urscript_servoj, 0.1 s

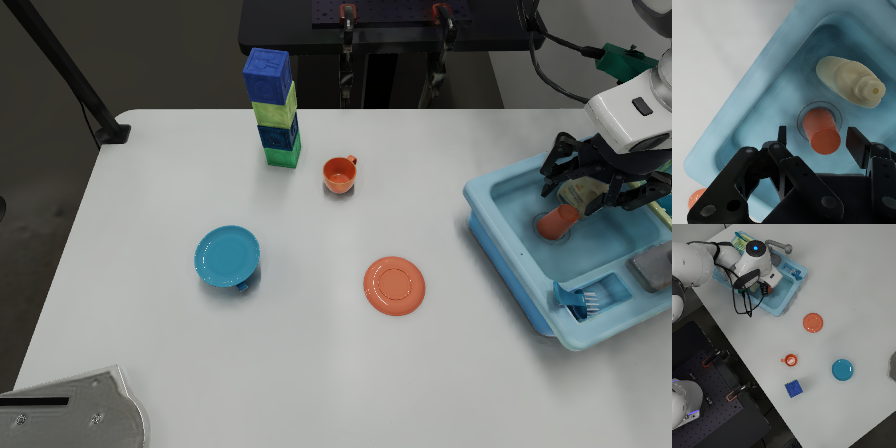R joints 44 43 -21 -115 28 150 34, 543 204 102, -2 -3 -100, 51 86 -4, 61. Camera 813 -144 558, -46 1 -89, 3 100 0
servoj([0.7614, 0.7488, -0.3667, -2.0024, 0.4918, 2.6215, 0.5931])
rq_move(77)

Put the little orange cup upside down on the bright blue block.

servoj([0.7129, 0.8088, -0.3212, -1.9490, 0.5313, 2.6647, 0.5554])
rq_move(75)
